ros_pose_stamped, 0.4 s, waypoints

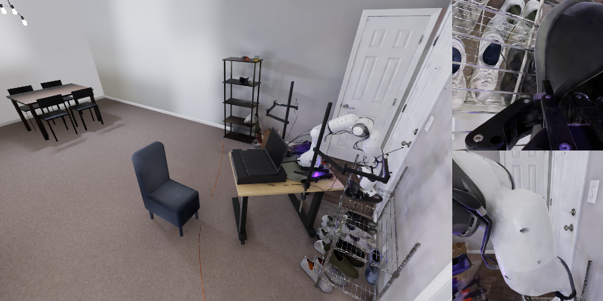R 289 -324 -124, 19 33 -93, 34 86 38, 13. Camera -1028 -1585 1211, 9 85 -52, 99 -11 0
pose: {position: {x: 0.2893, y: -0.3237, z: -0.1238}, orientation: {x: 0.186, y: 0.963, z: 0.183, w: 0.062}}
gripper: {position: 0.0128}

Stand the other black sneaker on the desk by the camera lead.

pose: {position: {x: 0.2881, y: -0.3236, z: -0.0967}, orientation: {x: 0.186, y: 0.964, z: 0.182, w: 0.059}}
gripper: {position: 0.0000}
